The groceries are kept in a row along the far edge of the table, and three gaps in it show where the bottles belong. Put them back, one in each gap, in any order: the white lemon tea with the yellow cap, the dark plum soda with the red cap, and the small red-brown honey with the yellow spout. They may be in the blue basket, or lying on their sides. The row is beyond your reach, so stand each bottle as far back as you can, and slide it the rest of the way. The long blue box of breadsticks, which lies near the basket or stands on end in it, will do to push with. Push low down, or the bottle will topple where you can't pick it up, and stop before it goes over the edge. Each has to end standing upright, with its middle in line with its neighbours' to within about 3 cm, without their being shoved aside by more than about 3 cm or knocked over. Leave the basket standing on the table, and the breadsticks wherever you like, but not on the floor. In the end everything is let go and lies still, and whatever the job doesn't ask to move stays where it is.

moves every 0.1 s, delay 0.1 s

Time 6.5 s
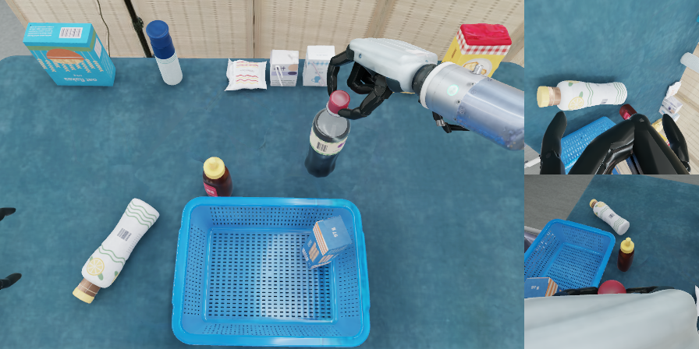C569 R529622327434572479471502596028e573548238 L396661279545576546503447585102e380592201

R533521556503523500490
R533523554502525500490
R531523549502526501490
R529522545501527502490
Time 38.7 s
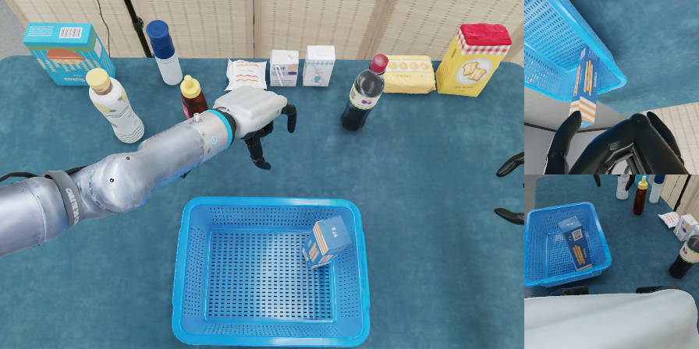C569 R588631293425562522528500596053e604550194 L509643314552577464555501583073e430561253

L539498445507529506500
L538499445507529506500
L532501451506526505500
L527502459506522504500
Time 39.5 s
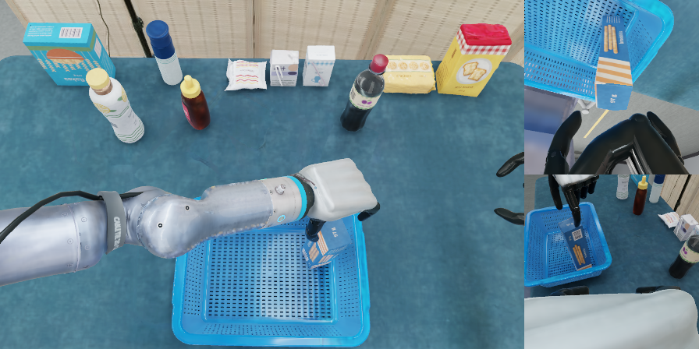C569 R588631293425562522528500596053e604550194 L529645283518588456592501539073e434563254

hold
hold
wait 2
L500505500
L500510500
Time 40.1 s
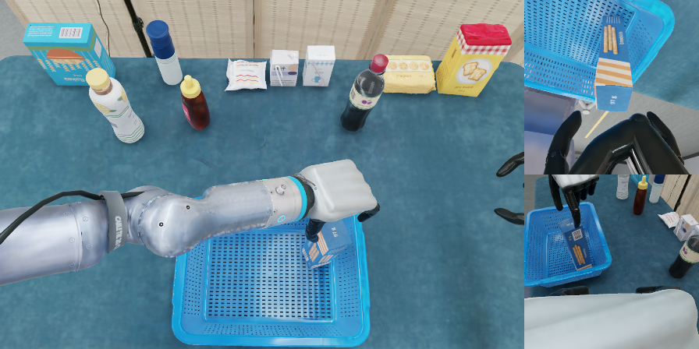C569 R588631293425562522528500596053e604550194 L529645283518588456592501538073e434564255

L500519499
L500525500
L500522499
L500515500
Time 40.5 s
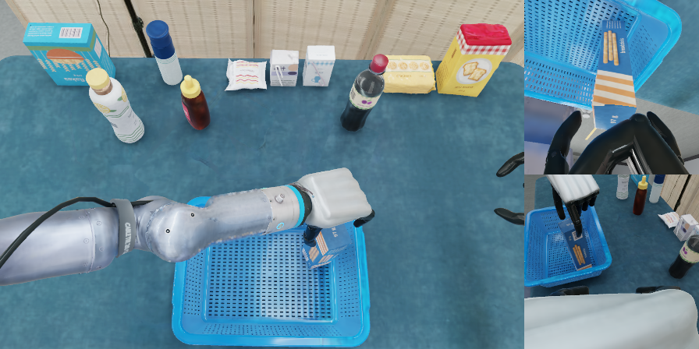C569 R588631293425562522528500596053e604550194 L529653282517588456592501538073e434569256

L500508501
L500505501
L500502501
hold
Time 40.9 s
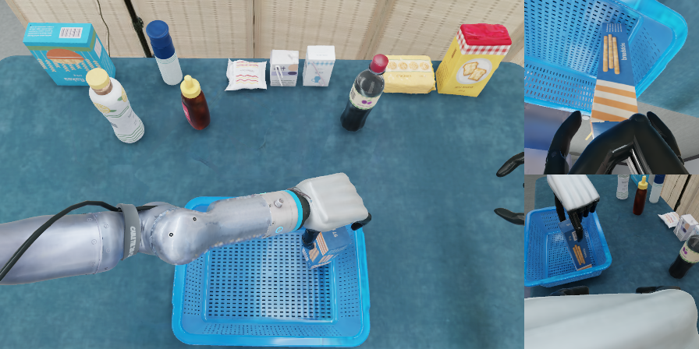C569 R588631293425562522528500596053e604550194 L529656282517588456592501538073e434573257

hold
hold
L500500501500500500460
L500500500500500500460
L500500500500500500460
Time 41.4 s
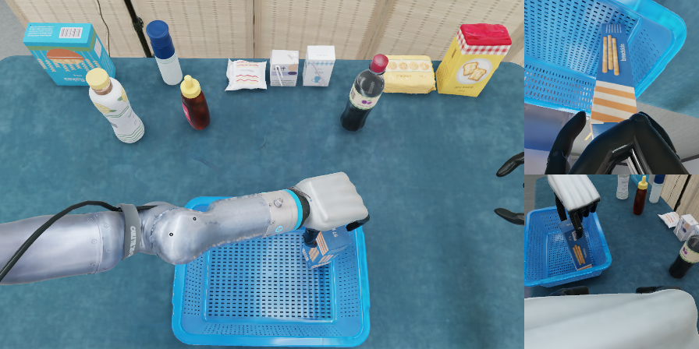C569 R588631293425562522528500596053e604550194 L529656283518588456592501538049e434573257

L500500500500500500464
L500500500500500500464
L500500500500500500464
hold
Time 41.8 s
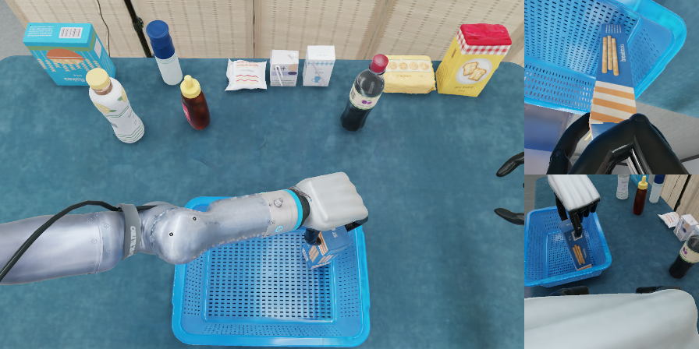C569 R588631293425562522528500596053e604550194 L529656283518588456592501538041e434573257

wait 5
L500496500
L500493500
L499479500501499497490
L497468500501498495490
L482455506502492490490
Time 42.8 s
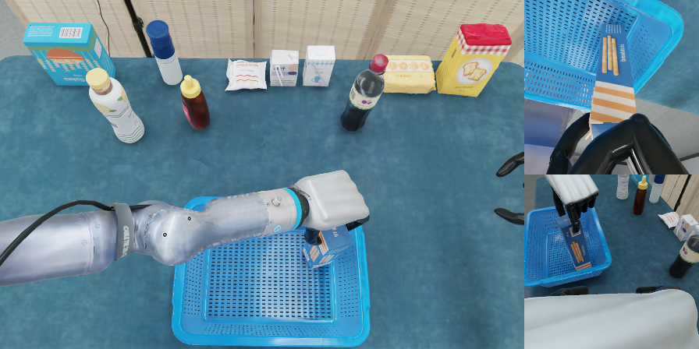C569 R588631293425562522528500596053e604550194 L529651282519588456592499539041e431570256

L468448511503486485490
L456455517505482485490
L452463520507481486490
L446475522508481489490
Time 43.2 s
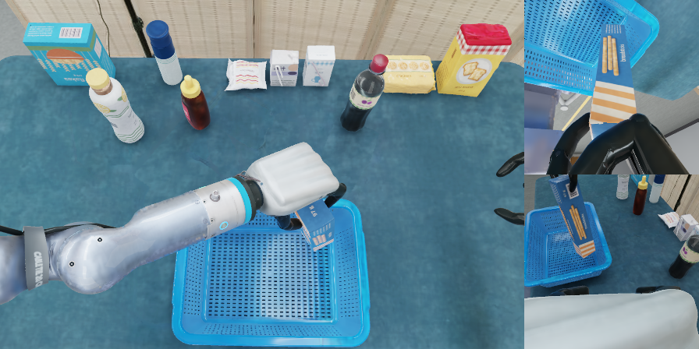C569 R588631293425562522528500596053e604550194 L516633287543584467581480554041e412568247

L443482523509481490490
L438493523509480492490
L435501523508479493490e467523465
L434511520507479495490e473524466
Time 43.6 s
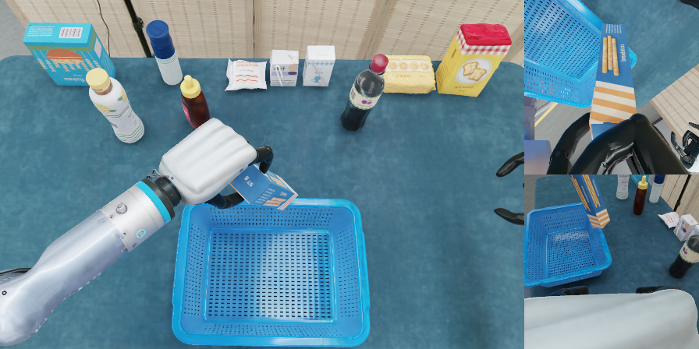C569 R588631293425562522528500596054e604550194 L490628297561579494557461572041e393578232

L434516518507480497490
L435523513505480498490
L435526511505480498490
L435530508505480498490
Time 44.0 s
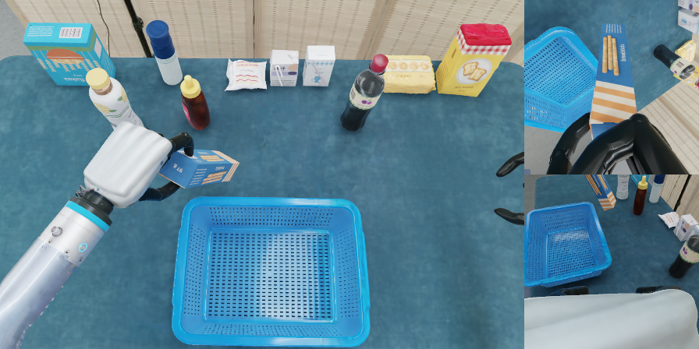C569 R588631293425562522528500596054e604550194 L467635303562577515537454580041e385588220

L436532507505481499490
L438534504505481500490
L439534502506482501490
L444534500506484500490
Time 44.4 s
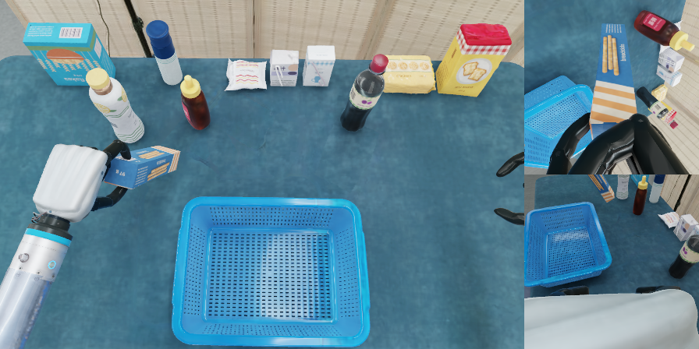C569 R588631293425562522528500596054e604550194 L441648306556574537514447584041e383602208

L448533500507485501490e510530488
L466525504507490502490e511525499
L482518507506495501490
L496508508504499500490
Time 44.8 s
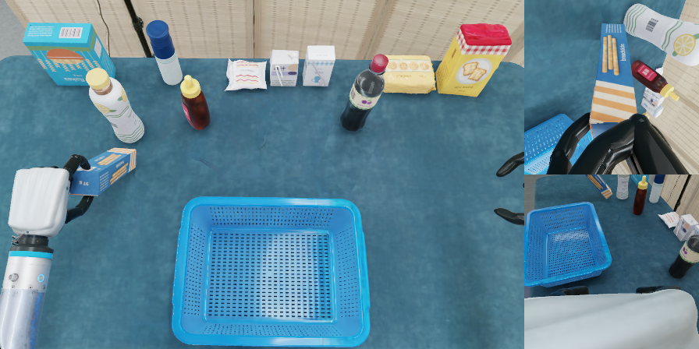C569 R588631293425562522528500596054e604550194 L423660308547570553500439580041e387614203

L500504506
L502499504
L501499502
L500498501
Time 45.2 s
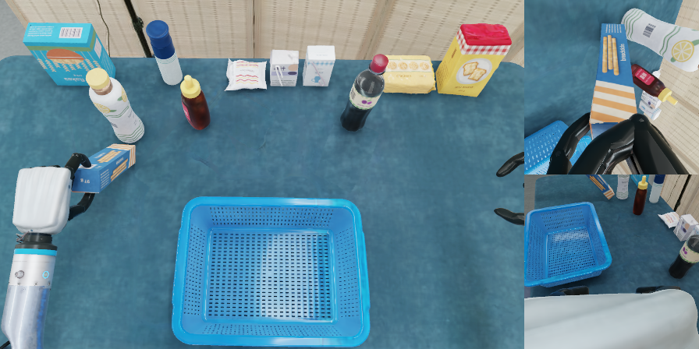C569 R588631293425562522528500596054e604550194 L422662309547570554500439579041e388616205

L501498501
L501498501
L500498501
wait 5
L500501503
L500502507
L500503512500500501490
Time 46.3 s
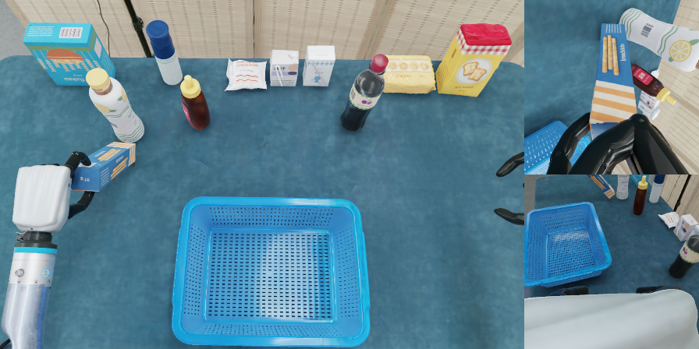C569 R588631293425562522528500596054e604550194 L422661310547569555500438579041e389616206

L501503515
L501501520
L501501524
L500500531
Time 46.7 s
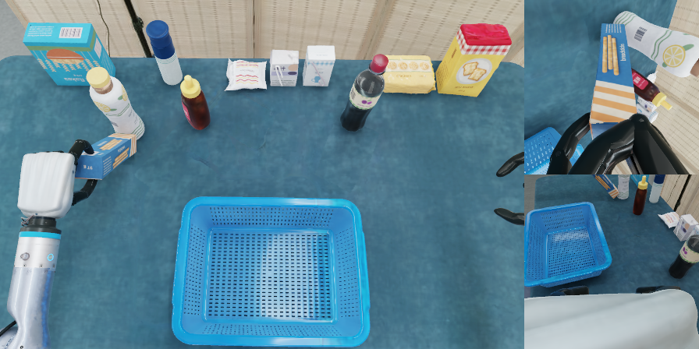C569 R588631293425562522528500596054e604550194 L422662317546570555501438579040e390617211

L500500536
L500500538
L501500538
L501500538
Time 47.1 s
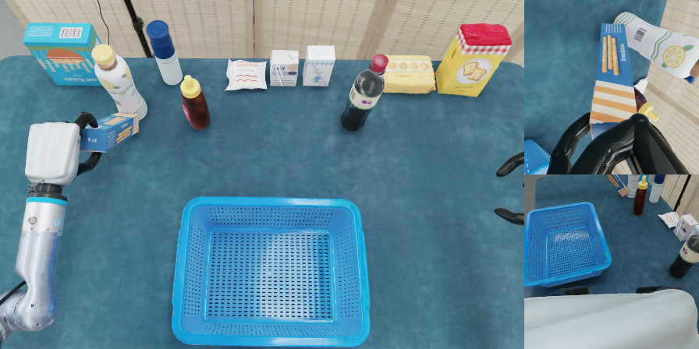C569 R588631293425562522528500596054e604550194 L422662331546570555501438579040e395618221

L501500538
L501500537
L501500536
L501500528
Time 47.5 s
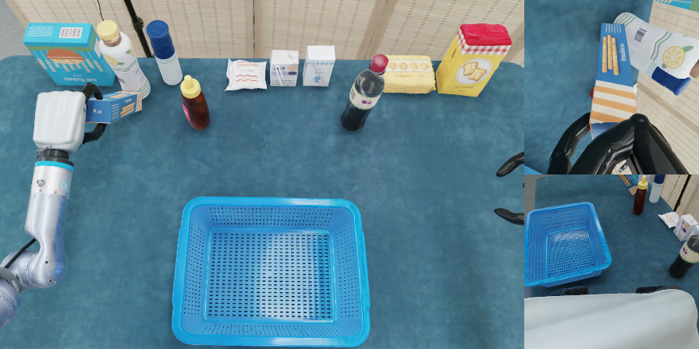C569 R588631293425562522528500596054e604550194 L422662346547569555500438579040e402618231

L501501519
L501502510
L501502506
L501502503
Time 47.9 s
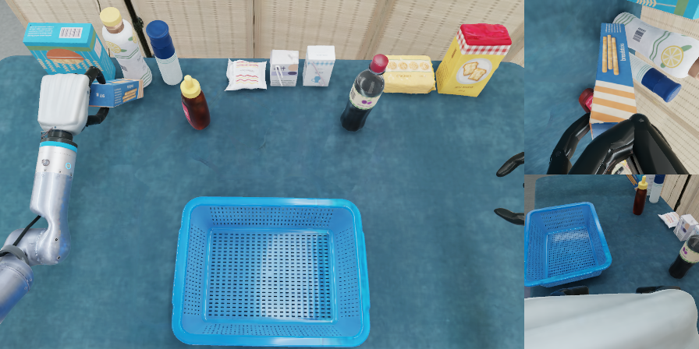C569 R588631293425562522528500596054e604550194 L422661353547570555500438578040e409619237

L501502501
hold
hold
hold
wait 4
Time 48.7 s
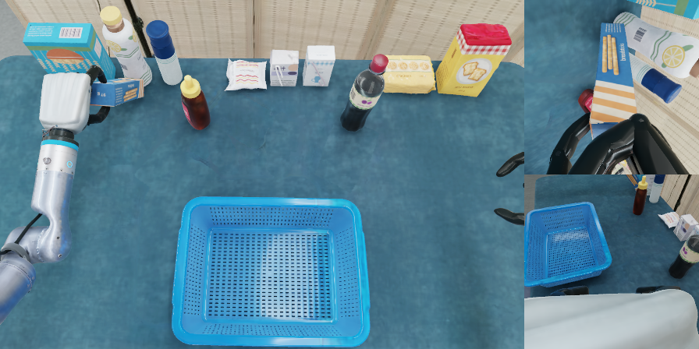C569 R588631293425562522528500596054e604550194 L423662354546570555501438579040e409619238

L499498497
L499496494
L499491486502500500490
L499487479503500499490
L507488470504501499490
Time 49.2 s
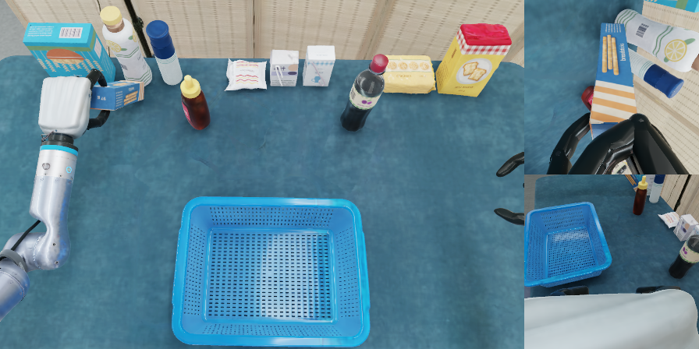C569 R588631293425562522528500596054e604550194 L424660350546570555502437578040e405618234

L514489465504501500490
L528494459503500501490
L536497456503499500490
L547501456501500498490
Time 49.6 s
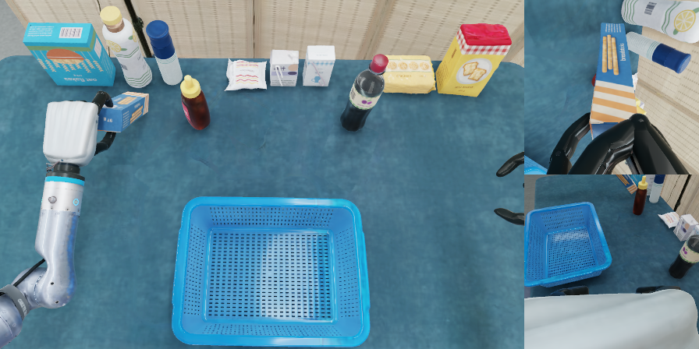C569 R588631293425562522528500596054e604550194 L432657335545568558504434575040e399620225

L551504457
L554505465497500497490
L555506472496500496490
L542506487497500495490
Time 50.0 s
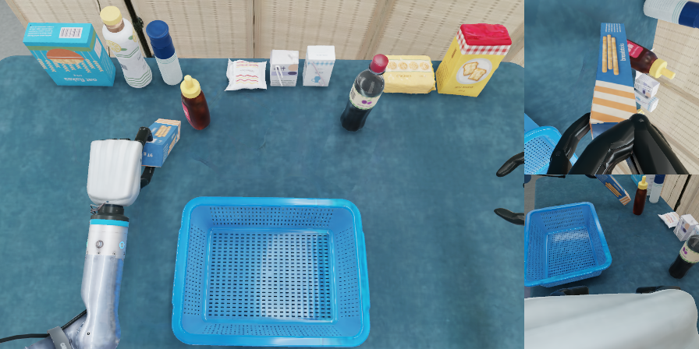C569 R588631293425562522528500596054e604550194 L452659319545569557504435576040e402628218

L529506499498500496490
L511504505e510501513
L504502505e504497512
L499501504
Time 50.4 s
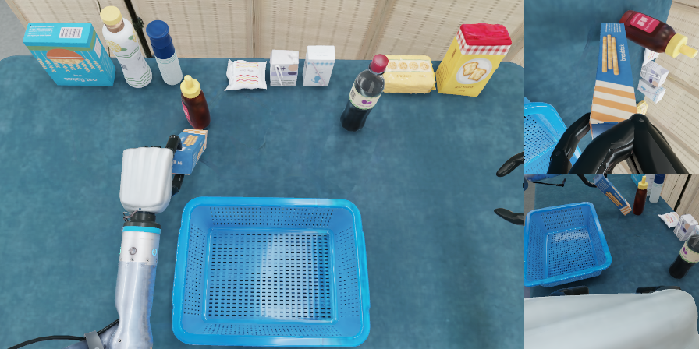C569 R588631293425562522528500596054e604550194 L462661318548569555501437578040e409633221

L498500502
hold
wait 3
L501501502
L502502504499499500490
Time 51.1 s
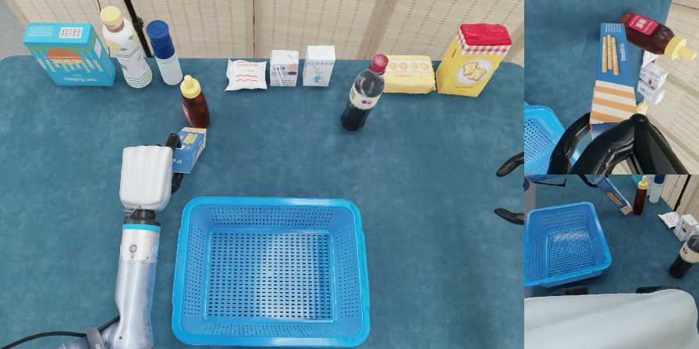C569 R588631293425562522528500596054e604550194 L462662319548569555501437578040e409632222

L503501510
L503500514
L501500520
L501500524e509492520
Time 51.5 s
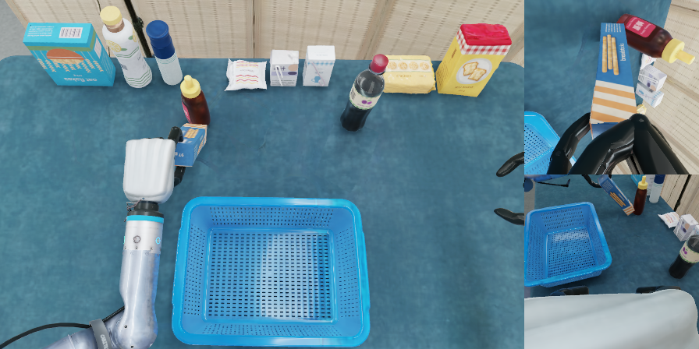C569 R588631293425562522528500596054e604550194 L463662323547569555501438578040e411632225

L500499531e511490525
L500498536
L499497538
L500498538
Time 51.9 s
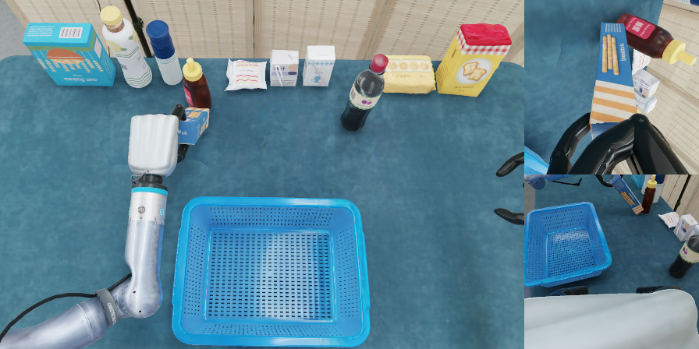C569 R588631293425562522528500596054e604550194 L463663336548569554501438578040e416628233

L500498537
L501498536
L501499527
L501499518
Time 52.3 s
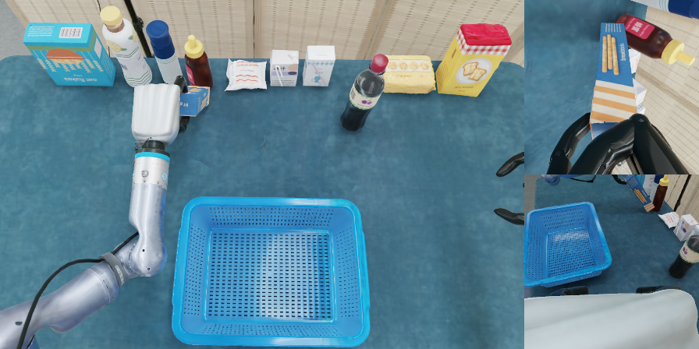C569 R588631293425562522528500596054e604550194 L463662350547569555500438578040e423625241

L502500510
L501499507
L501499503
hold
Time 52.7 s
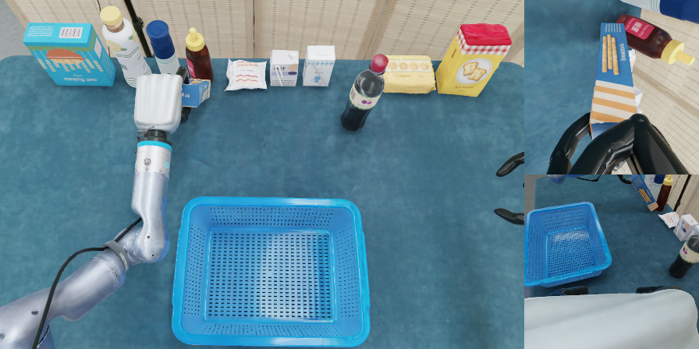C569 R588631293425562522528500596054e604550194 L463662354547569554501438578040e427624243

Le502496503
Le502496503
hold
hold
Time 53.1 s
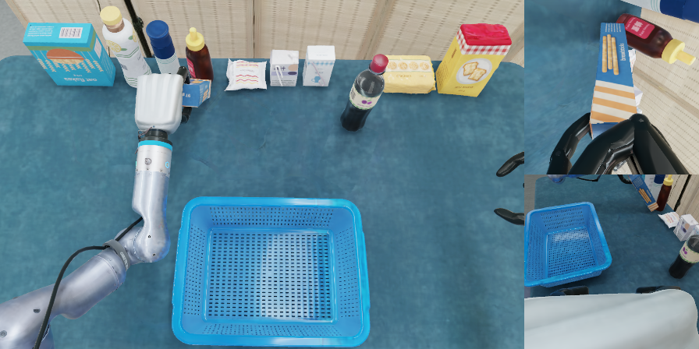C569 R588631293425562522528500596054e604550194 L463662354547569554501438578040e428624244

hold
hold
hold
hold
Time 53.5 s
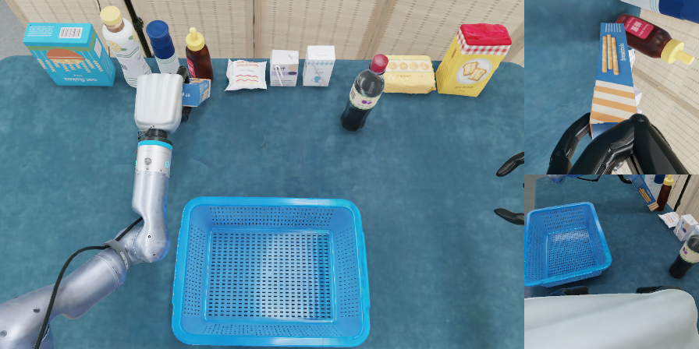C569 R588631293425562522528500596054e604550194 L463662354547569555501438578040e428624244

hold
hold
L500498498
L500496495
L500492487501498500490
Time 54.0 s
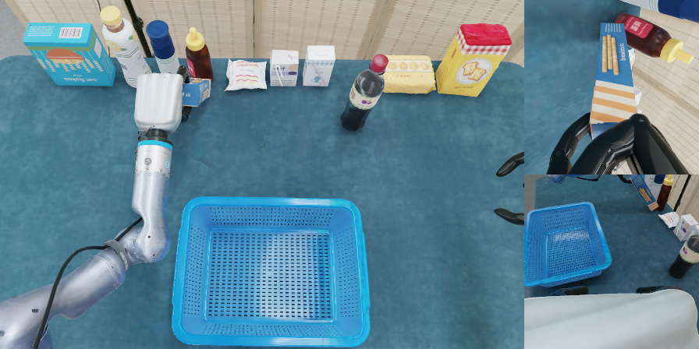C569 R588631293425562522528500596054e604550194 L463661354547569555501438578040e427623244

L500489481502496499490
L510486482499492495490
L517486485497488493490
L530487487492485491490
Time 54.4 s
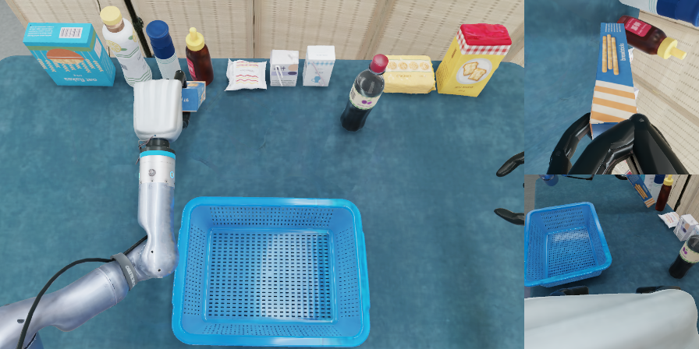C569 R588631293425562522528500596054e604550194 L465656348542569559493437578040e426624242

L535489488488484491490e546492518
L539489488485485490490e549481522
L538490487482487492490
L537491484480489492490
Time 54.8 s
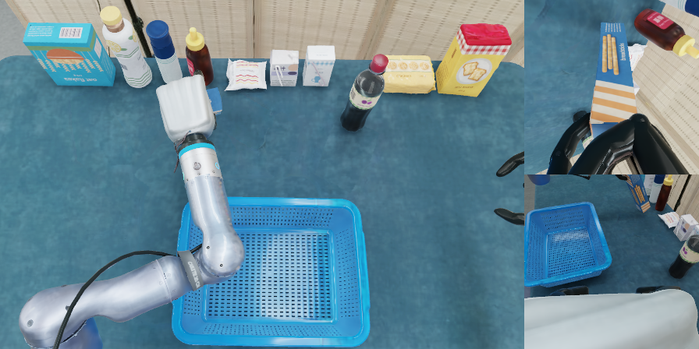C569 R588631293425562522528500596054e604550194 L477652343536575555470454583040e443621248

L536492481478490492490
L534497478477491492490
L532499477477492491490
L522510483483495494490e528472501
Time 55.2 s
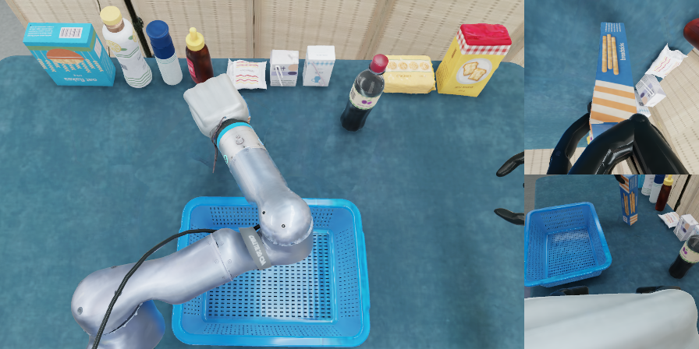C569 R588631293425562522528500596054e604550194 L490650333538587531452489587040e462608252

L513516492490498496490e516484499
L503517497495500499490
L502512500
L502508501
